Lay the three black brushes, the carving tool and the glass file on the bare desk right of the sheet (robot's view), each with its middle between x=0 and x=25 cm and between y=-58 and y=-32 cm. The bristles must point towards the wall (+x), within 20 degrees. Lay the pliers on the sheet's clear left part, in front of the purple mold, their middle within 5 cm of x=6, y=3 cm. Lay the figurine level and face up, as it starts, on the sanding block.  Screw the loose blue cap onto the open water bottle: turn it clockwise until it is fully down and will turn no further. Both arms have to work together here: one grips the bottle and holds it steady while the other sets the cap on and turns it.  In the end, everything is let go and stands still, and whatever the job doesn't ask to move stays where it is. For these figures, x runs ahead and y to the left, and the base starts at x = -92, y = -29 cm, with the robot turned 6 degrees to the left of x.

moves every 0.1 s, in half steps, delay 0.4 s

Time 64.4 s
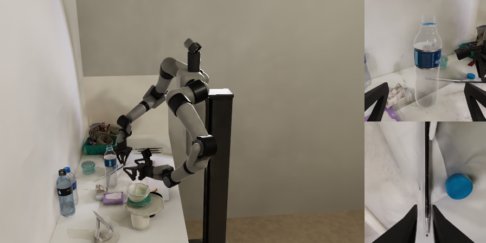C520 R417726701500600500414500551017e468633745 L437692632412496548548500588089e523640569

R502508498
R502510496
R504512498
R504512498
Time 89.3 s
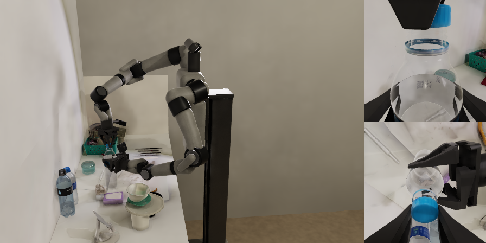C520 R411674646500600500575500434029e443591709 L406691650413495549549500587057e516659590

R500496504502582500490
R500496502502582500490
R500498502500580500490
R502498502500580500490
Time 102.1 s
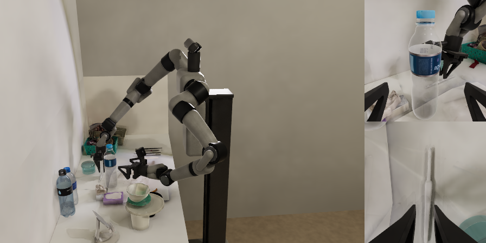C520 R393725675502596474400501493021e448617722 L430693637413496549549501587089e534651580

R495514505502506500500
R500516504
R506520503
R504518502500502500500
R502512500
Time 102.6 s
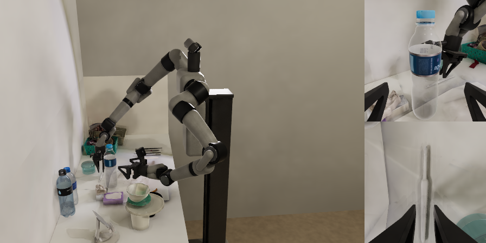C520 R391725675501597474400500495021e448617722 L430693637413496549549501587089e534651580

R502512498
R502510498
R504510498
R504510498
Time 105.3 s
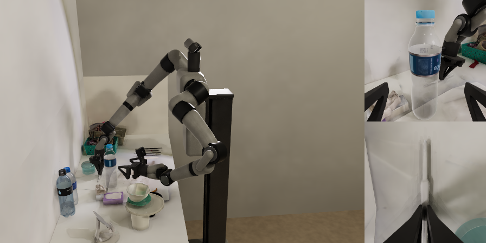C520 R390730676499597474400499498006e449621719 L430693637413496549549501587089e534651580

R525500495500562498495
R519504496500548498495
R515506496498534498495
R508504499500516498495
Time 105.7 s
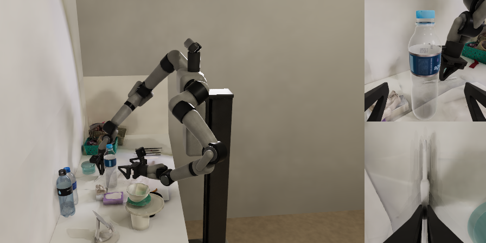C520 R393728675490597476405498532006e450622723 L430693637413496549549501587089e534651580

R504500498
R500496500500502500514e504504502
R500496502500502500514
R500496500500500500512
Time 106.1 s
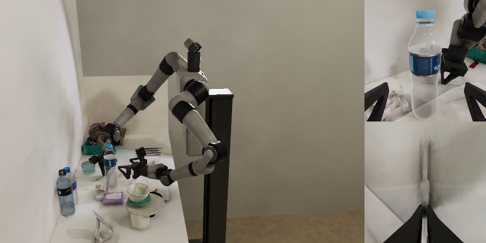C520 R396730674483597480419498559006e453628724 L430693637413496549549501587089e534651580

R498496504
R498496502
hold
hold
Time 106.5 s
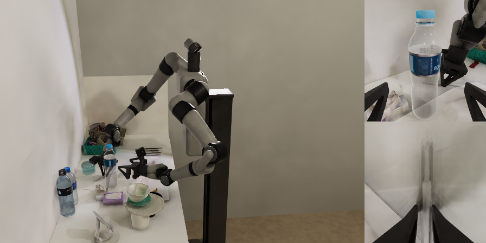C520 R397730673483597480420499560018e453629725 L430693637413496549549501587089e534651580

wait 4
R500474500
R500450500
R506426515500492502500
R522422533500484502500
R543426563500478498500
R551428578500474498500
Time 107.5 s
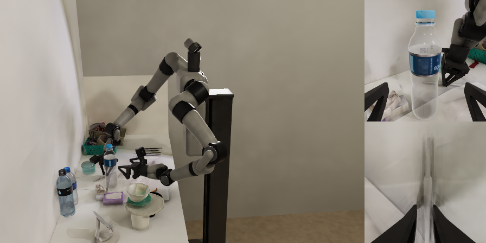C520 R397727674484597480420499560019e454627727 L430693637413496549549501587089e534651580

R549430578500472500500
R544432572500474502500
R532446552500480502500
R522460539500486500500
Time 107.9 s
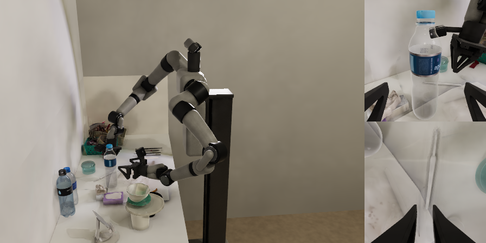C520 R404713680487597478413500549019e456615739 L430693637413496549549501587089e534651580

R510478515498492500500
R504490498
R501498492
R503500490
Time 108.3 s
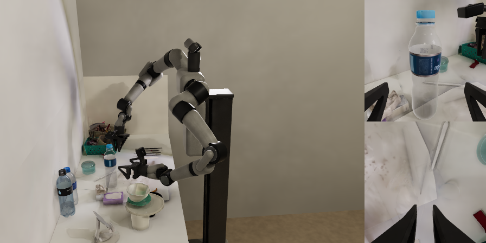C520 R413701694491597477406499535019e463600750 L430693637413496549549501587089e534651580

R503500492
R503500492
R503500494
hold
hold
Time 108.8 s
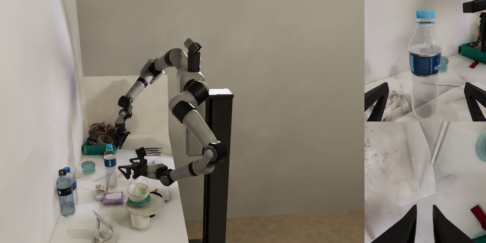C520 R413700695491597477406499533019e464597752 L430693637413496549549501587089e534651580

hold
hold
hold
hold
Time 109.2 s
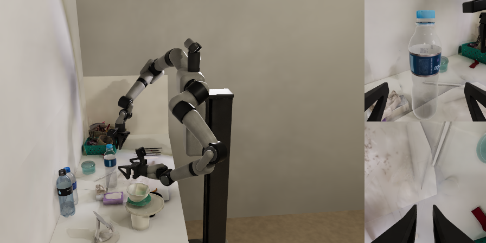C520 R413700695491597476405500532019e464597752 L430693637413496549549501587089e534651580

hold
hold
hold
hold
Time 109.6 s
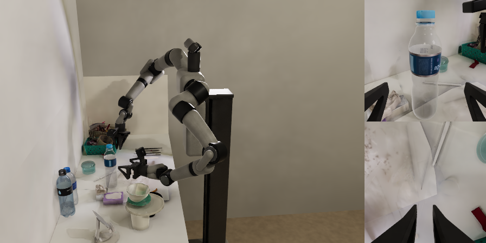C520 R413700694491597476405500532019e464597752 L430693637413496549549501587089e534651580

hold
hold
hold
hold
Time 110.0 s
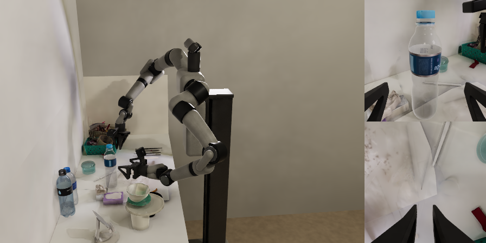C520 R413700694491597476405500532019e464597752 L430693637413496549549501587089e534651580

done
